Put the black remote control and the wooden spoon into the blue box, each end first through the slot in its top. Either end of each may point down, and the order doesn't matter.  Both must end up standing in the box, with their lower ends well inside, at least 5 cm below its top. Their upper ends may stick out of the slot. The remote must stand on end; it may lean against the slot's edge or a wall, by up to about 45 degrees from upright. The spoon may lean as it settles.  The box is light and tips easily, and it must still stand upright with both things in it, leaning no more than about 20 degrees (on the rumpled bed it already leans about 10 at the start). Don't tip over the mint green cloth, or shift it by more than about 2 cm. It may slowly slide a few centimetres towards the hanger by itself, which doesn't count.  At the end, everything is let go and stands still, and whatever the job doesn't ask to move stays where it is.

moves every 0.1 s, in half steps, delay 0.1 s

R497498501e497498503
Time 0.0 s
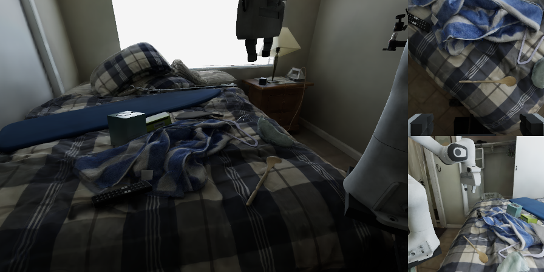C527 R533514380505600497556499583079e625424318

R488494504500496500500e490494509
R471488508499492497500e475488520
R452480514500488496500e457480535
R429476518497482492500e432472553
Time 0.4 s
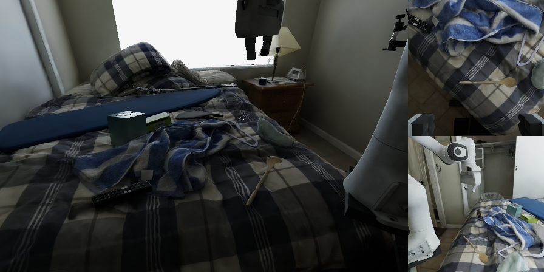C527 R531513380504600498555499583078e624423318

R406476522495478490500e407466569
R387480525495472485500e383464582
R369486529494468483500e361466590
R351494531495466479500e339474595
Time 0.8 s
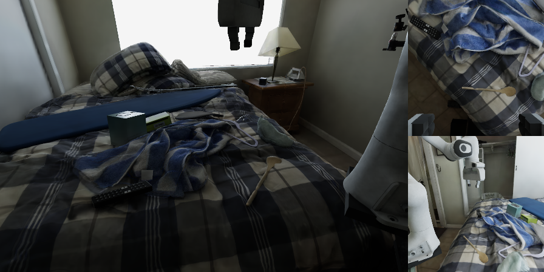C527 R520508382505600498547499588078e616420325

R335504529495464479500e321486599
R319516525496462477500e305502597
R309532519494460476500e292520592
R303548512495458474500e282540584
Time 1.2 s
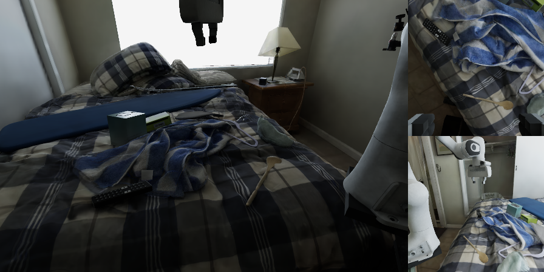C527 R498506384511599498531498595078e596418336

R297566504497456475500e277562573
R297584493497456475500e278584561
R301602484499456476500e281606547
R309616474499456476500e288626533
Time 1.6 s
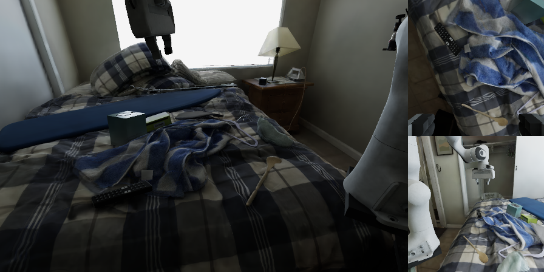C527 R471514382519598499511499599078e569424345

R319628465499456476500e300644518
R333638455500456477500e314660504
R348646448502458477500e331672493
R366650442502460479500e351678481
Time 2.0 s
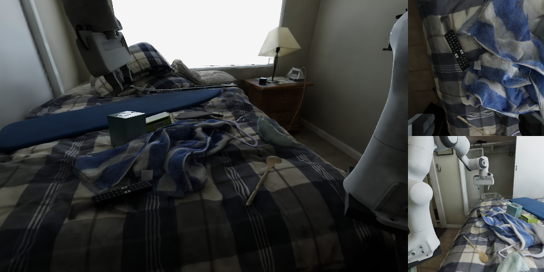C527 R447532373528596502490500599078e544440347

R384650439503462482500e371682474
R402646437503464482500e392682469
R418640439504466484500e412678466
R434630443503468486500e429672467
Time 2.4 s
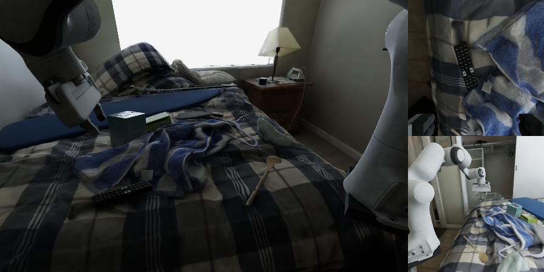C527 R433553362535594507472503596078e527461344

R447618448505470487500e446660469
R459604456504474489500e460646470
R469586464504478491500e471626474
R476568474502482494500e480604480
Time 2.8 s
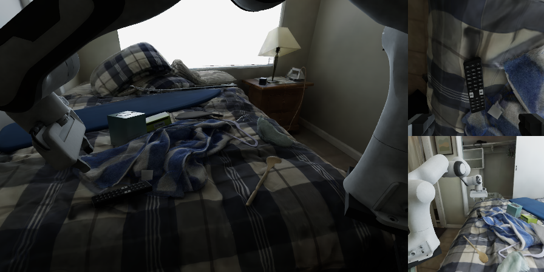C527 R427570352539591512460505592078e520479339

R482546487504486495500e488580487
R485526499503490497500e492556493
R488512504503494497500
R491506507
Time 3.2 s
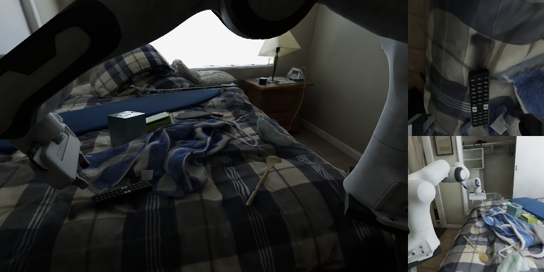C527 R426577348540591514456505589078e518488337

R493504506
R495506507
R496508505
R496508505
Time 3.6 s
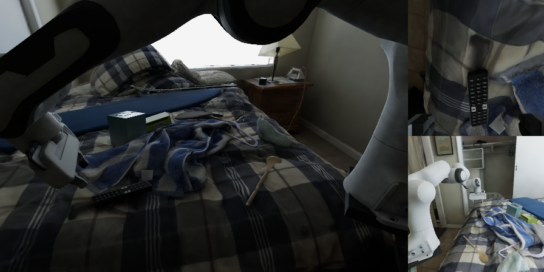C527 R425577349540590514455506589078e518490337

R497506503
R496502500
hold
R498496499
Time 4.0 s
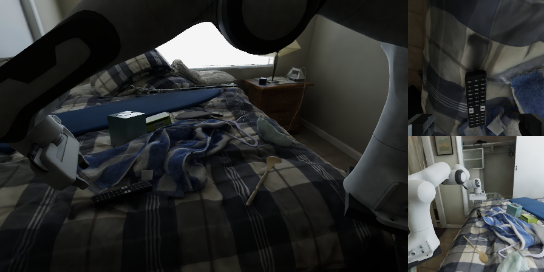C527 R425578349541590516454505589078e517492337

hold
hold
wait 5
R510528502500500500491
R516558504498500499491
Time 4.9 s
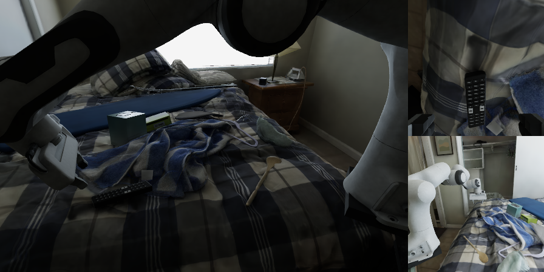C527 R425578349540590516454505589076e517493337

R520580503497500501495
R516574504497500501506
R513568505
R509556504
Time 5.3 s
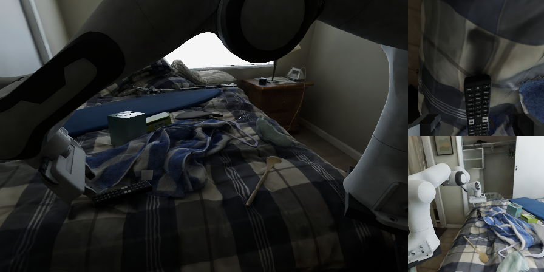C527 R428587350542589516454506588067e517495337

R505548504
R503544503
R503538503
R501532503
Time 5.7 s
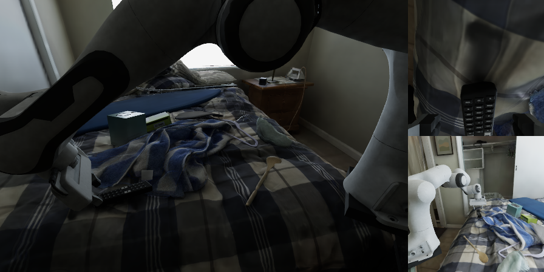C527 R429593350542589516454506588067e517498337

R501528503
R499526502
R499526502
R501526503
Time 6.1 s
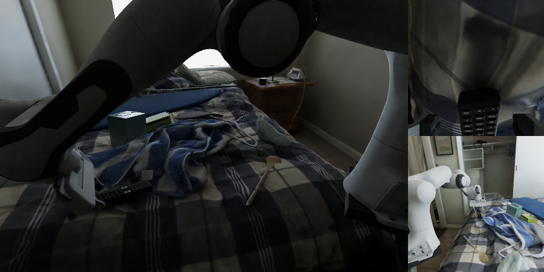C527 R430597350542589516453507588067e517500338

R499522502
R497516501
R497510501
R495508502
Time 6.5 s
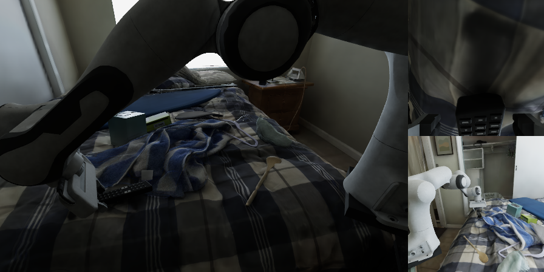C527 R430599350542589516453507588067e517501338

R495508502
R495506502
R497506501
R500506500
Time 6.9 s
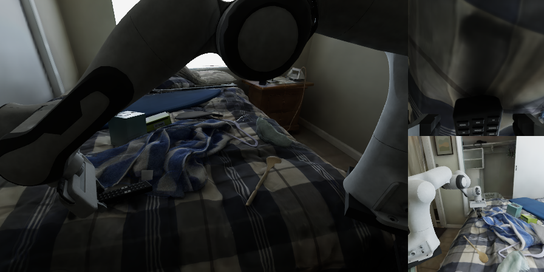C527 R430599351541590516453506588067e517501338

hold
hold
hold
R501496496
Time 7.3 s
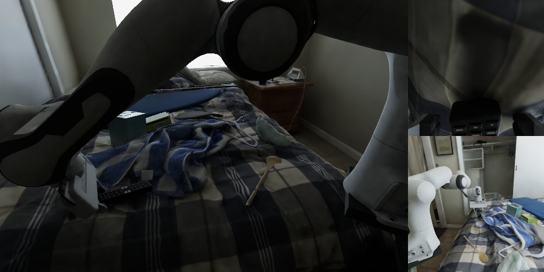C527 R430600351541590516453506588067e517501338

R501496496
R501496496
R501496498
R501496498
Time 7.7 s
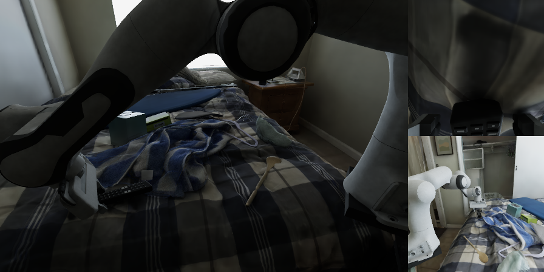C527 R430600351541590515454506589067e517501338

R500496500
R500496500
hold
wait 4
R502500501500500500460
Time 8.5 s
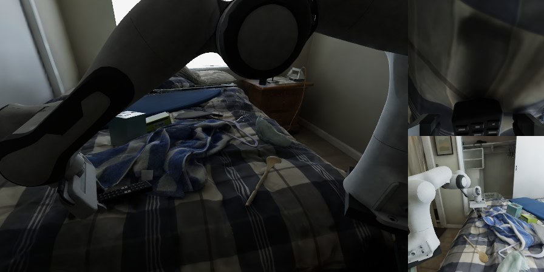C527 R430600350541590515454506589067e517500338

R502500501500500500460
R500498500500500500460
R500500500500498500462
R500500500500498500462
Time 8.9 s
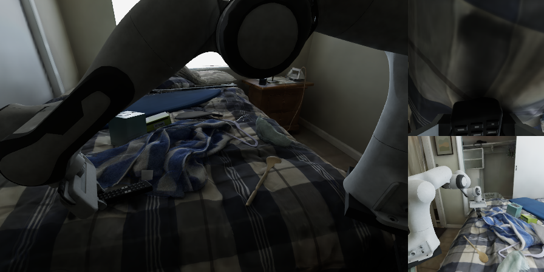C527 R430600350541590515454506589039e517500338

R500500500500498500462
R499470504501500503490
R497440507500502504490
R495400513500510517490
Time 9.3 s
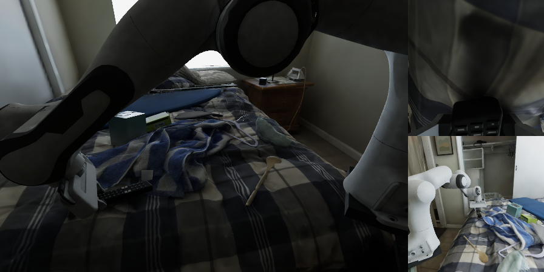C527 R430599350540590515454506589039e517497338

R497372518500518528490
R503354525499524536490
R513348527498528538490
R521352536498532540490
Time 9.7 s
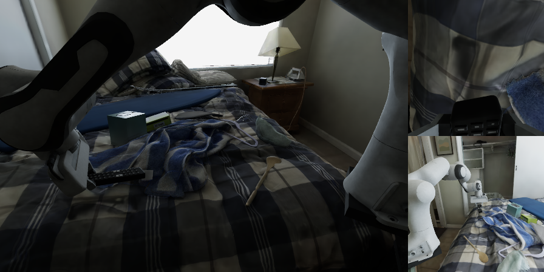C527 R425582354527595514460498592039e520480340

R522358543495532541490
R520370559495534541490
R515378572495534541490
R509390589496534544490
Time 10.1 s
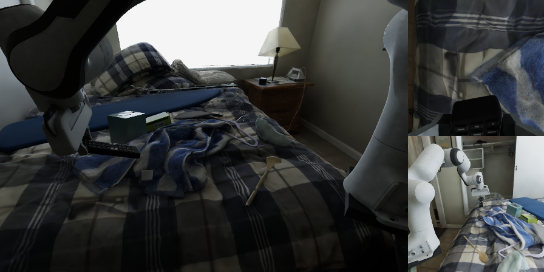C527 R424561361507599511474491596039e528459343

R503400598496532544490
R501422599496530539490
R498438594495528535490
R494452588497526531490
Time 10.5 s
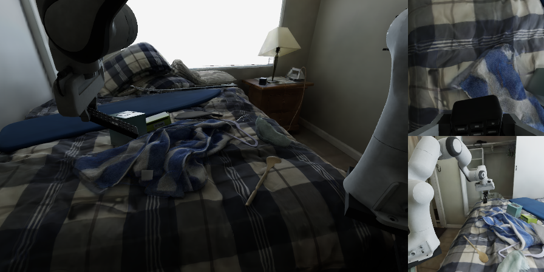C527 R424546375487599510490488599039e536448347

R489464586497524531490
R483470588497524531490
R483472590497522531490
R483476594497522531490
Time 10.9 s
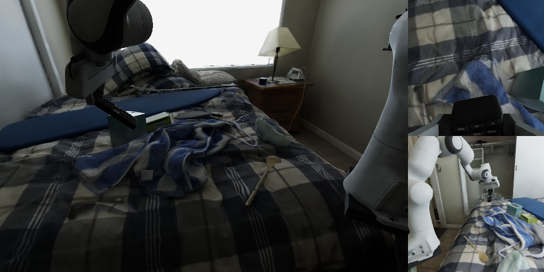C527 R422540388473596512503489599039e539445351

R482480598499522532490
R480484597499522532490
R475492600499520532490
R472500601499520532490
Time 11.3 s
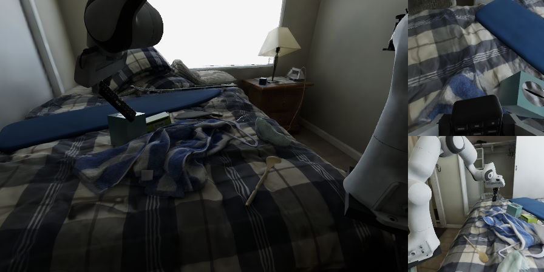C527 R421536402460591515516490598039e540446355

R468504601499518532490
R464506604499518532490
R460506609499518532490
R458506610500518532490
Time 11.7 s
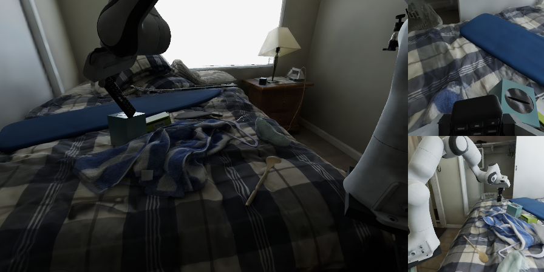C527 R420535415450584519527494596039e540448361

R457506612500518534490
R456506614500518534490
R456506614500518534490
R456506616502520535490
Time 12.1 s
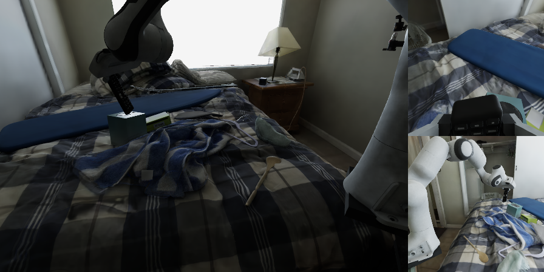C527 R418535429440576524536499593039e539454368

R458506617502520535490
R458506610502518533490
R462508588501514526490
R466508579502510522490
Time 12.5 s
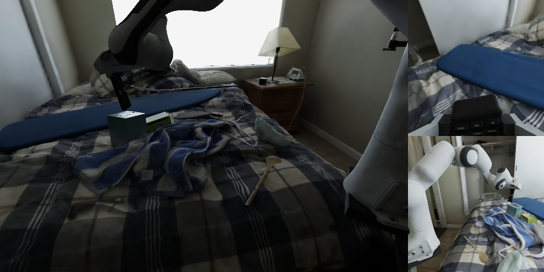C527 R415535443432567530545505589039e538463375

R469506570502508518490
R471504564502508516490
R475504561503506514490
R477506553502506511490
